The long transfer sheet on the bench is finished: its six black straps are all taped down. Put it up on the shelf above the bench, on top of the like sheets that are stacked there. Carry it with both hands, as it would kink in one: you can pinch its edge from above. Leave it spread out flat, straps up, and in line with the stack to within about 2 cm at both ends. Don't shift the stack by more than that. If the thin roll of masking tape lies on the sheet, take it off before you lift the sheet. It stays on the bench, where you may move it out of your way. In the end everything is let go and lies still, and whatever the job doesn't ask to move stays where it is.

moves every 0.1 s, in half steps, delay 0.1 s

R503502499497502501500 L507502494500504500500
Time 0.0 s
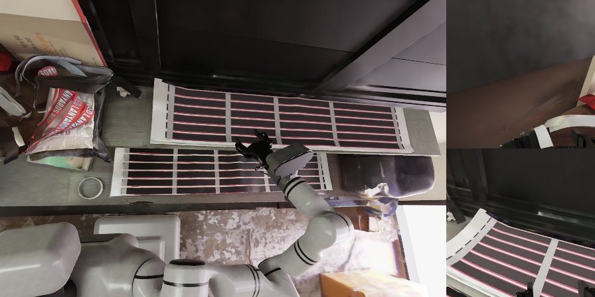C571 R550661301466560573590498544062e563649207 L342630315526558577594501467062e332623220

R504504495495506502500 L513506490500506500500
R511510489490514502500 L531514478497514501500
R515514485488518504500 L544518468497522503500
R520516483485520505500 L554520460497526503500
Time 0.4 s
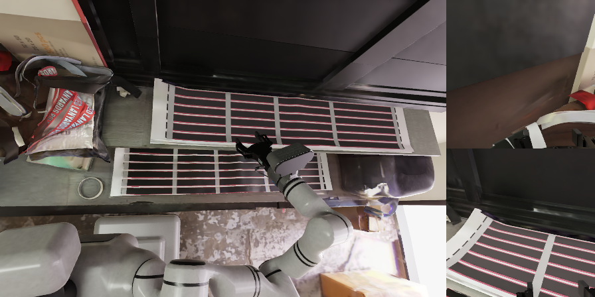C571 R551662300469562572593502538062e564648206 L346632312531559574592502460062e332624220

R521516481483524504500 L555524456497526503500
R518514484486518503500 L545522465497522501500
R516514483486516503500 L544520467497522501500
R519516482482522506500 L551520461497526503500
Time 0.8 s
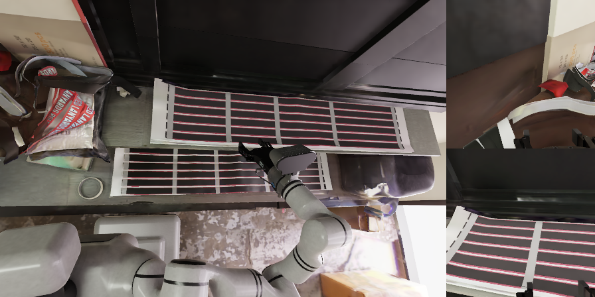C571 R555664297477568569597509523062e565646203 L356636304542561567583503445062e332626219

R518514484486518503500 L547518465497522503500
R518514484486518503500 L547520465497522501500
R519516480483522504500 L554522460498526504500
R516514483486518503500 L546520463497524503500
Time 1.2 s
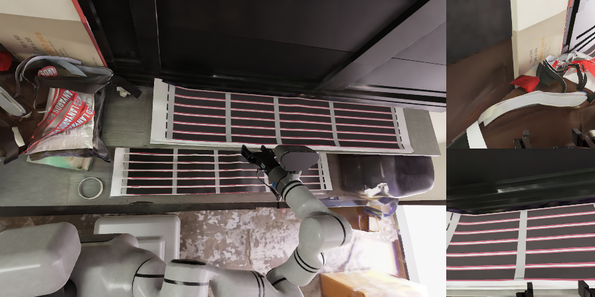C571 R558667294484575564599515507062e566642203 L366639297552563558573503432062e332628219

R518514484486518503500 L547520465497524501500
R519516480482522506500 L553520461497526501500e498504490
R518512484486520503500 L548518464497522503500e497498486
R518512484486520503500 L543518466498520504500
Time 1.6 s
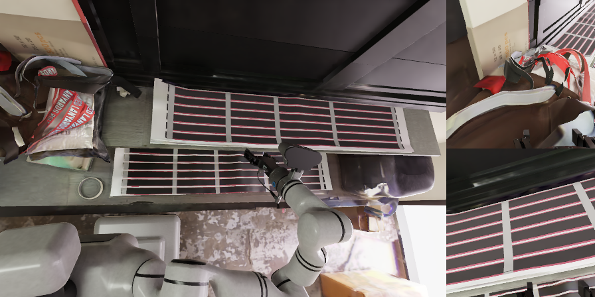C571 R561670290490581558598519491062e567638203 L377643289560565547560503420062e333630219

R519514482483520504500 L550520463498526504500
R518512484485518505500 L547520465497524503500
R517510485485518505500 L549518466499524502500e499500497
R518514484485522505500 L554520460499526502500e500498496
